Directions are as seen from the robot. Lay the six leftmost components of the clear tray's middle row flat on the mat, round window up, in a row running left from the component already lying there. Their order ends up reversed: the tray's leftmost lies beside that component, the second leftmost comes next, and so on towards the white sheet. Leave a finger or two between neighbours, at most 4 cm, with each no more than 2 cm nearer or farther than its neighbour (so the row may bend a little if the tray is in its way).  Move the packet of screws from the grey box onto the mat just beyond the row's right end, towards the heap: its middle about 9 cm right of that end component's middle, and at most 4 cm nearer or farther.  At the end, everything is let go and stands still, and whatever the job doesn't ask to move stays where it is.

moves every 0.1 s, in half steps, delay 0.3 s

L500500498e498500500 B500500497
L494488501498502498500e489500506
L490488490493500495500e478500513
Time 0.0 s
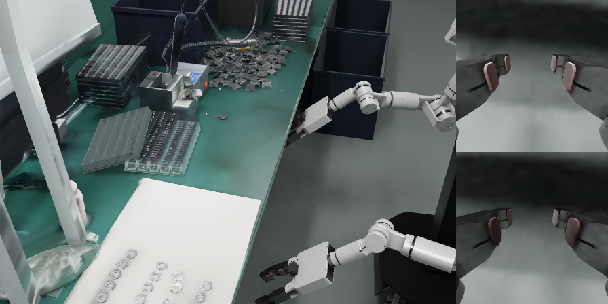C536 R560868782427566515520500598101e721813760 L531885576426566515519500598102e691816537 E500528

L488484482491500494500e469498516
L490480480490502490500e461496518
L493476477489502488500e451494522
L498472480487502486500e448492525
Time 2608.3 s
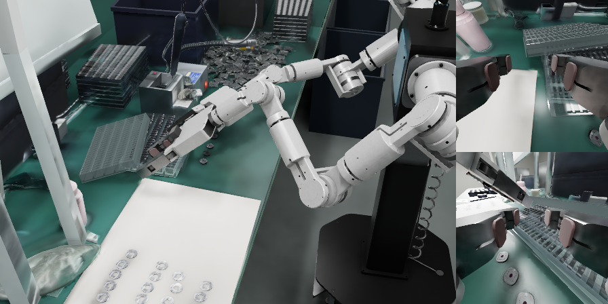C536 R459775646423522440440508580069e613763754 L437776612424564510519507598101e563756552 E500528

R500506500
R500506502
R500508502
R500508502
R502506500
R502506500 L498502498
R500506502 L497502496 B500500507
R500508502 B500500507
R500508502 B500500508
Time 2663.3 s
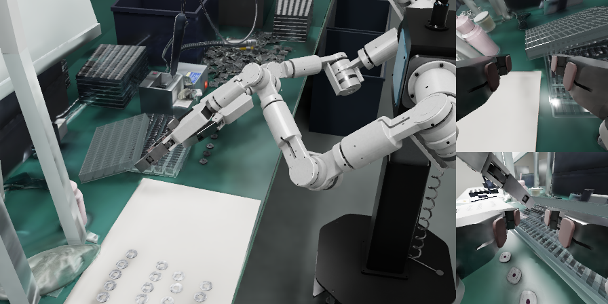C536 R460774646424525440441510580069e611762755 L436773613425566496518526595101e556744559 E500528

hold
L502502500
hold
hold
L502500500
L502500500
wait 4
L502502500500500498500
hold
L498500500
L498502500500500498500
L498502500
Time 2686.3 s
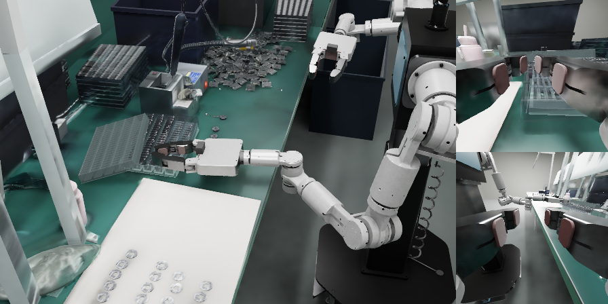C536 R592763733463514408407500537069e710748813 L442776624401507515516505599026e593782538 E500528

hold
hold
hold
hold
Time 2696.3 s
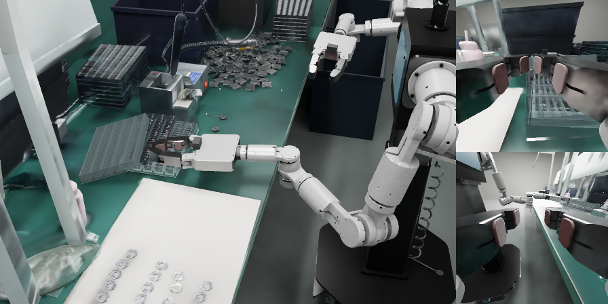C536 R592763733463514408407500537069e710748813 L439771624401508515516506599018e591780539 E500528

L500494500
L500494500
L500492500
L500492500
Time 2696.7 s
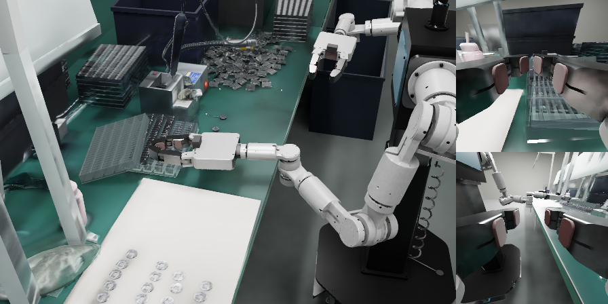C536 R592763733463514408407500537069e710748813 L439770624401508515516506599018e590780539 E500528

L500492502
L500492502
L500490500
L500490500
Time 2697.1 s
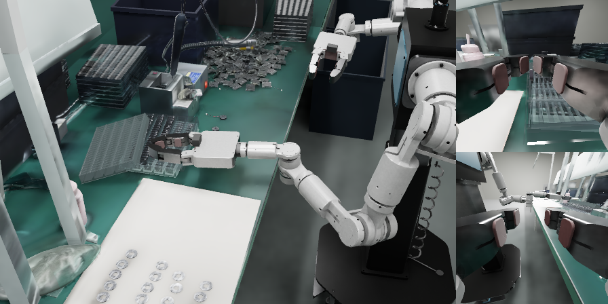C536 R592763733463514408407500537069e710748813 L439768624401508515515506599018e590780539 E500528

L500488500
L500488500
L500488500
L500488500
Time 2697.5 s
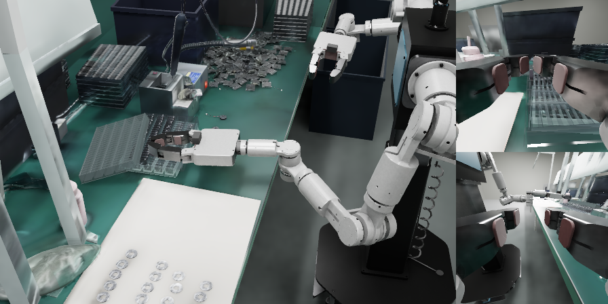C536 R592763733463514408407500537069e710748813 L439766624401508515515506599018e589780539 E500528

L500488502
L500494502
hold
hold
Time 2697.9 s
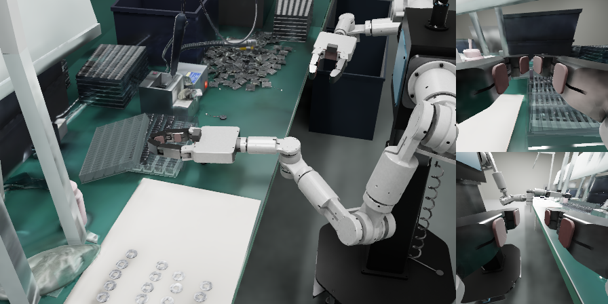C536 R592763733463514408407500537069e710748813 L439763624401508515515506599018e589779539 E500528

hold
L506500511
L512500520500502498500
L509502515
L509500513
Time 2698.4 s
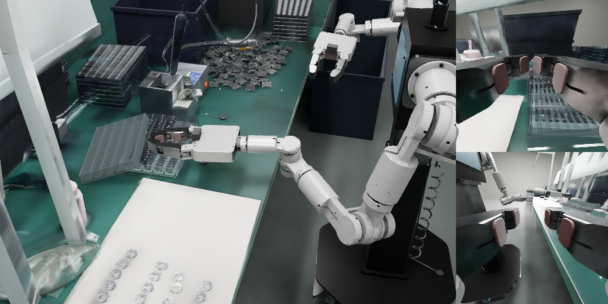C536 R592763733463514408407500537069e710748813 L440763625402508515516506599018e589779540 E500528

L514500520500502498500
L515502524
L515500524502502498500
L515500524
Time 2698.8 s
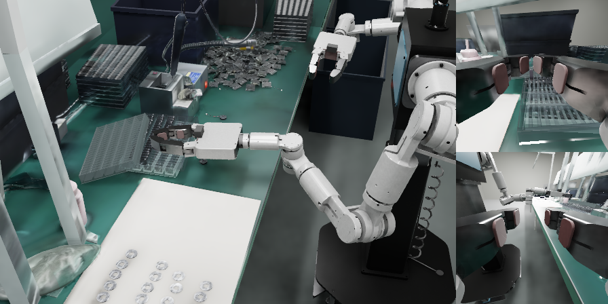C536 R592763733463514408407500537069e710748813 L442763629402509516517506598018e589780542 E500528

L509500515500502498500
L509502515
L514500520502502498500e518510519
L517500523502504498500e520510520
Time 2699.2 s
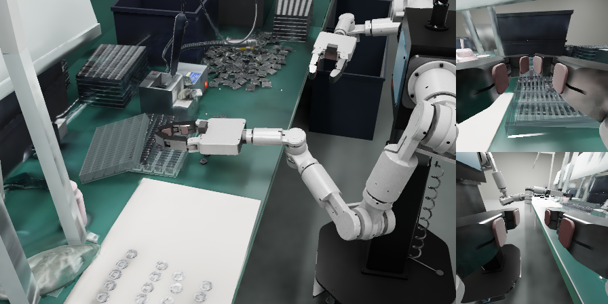C536 R592763733463514408407500537069e710748813 L445763633402510518519505598018e590780545 E500528

L517504525
L515504524502502498500
L509502513
L509500513500502498500
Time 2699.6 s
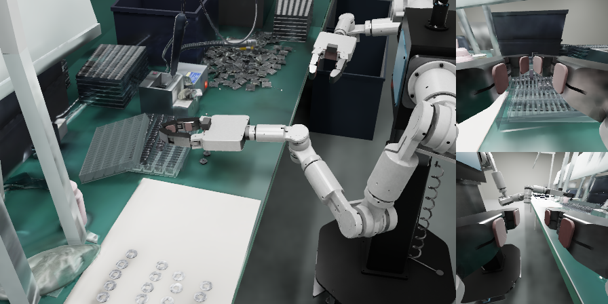C536 R592763733463514408407500537069e710748813 L448762637403511520520504598018e592781548 E500528

L514502520
L515500524502504498500e514506520
L515502524e514506520
L516502521
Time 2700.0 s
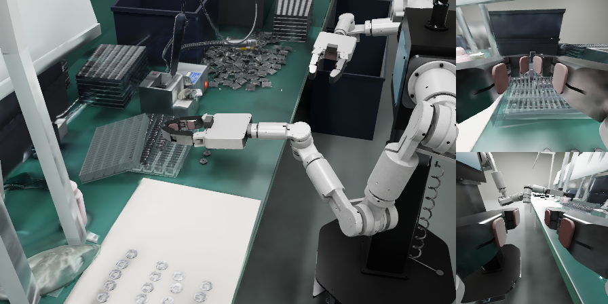C536 R592763733463514408407500537069e710748813 L450762641403513521522504598018e593781551 E500528

L509502517500502498500
L509502515
L514500520502502498500
L515502524
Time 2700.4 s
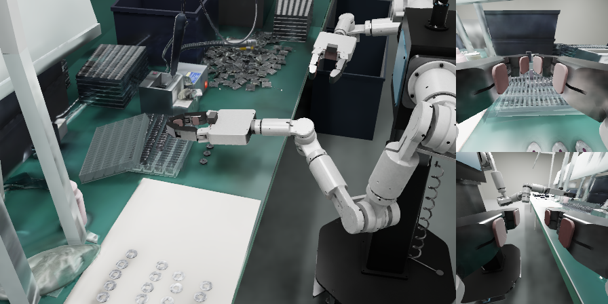C536 R592763733463514408407500537069e710748813 L454762646404514523524503597018e594782554 E500528

L515502524500504498500
L515502524
L509502513
L509500515502502498500
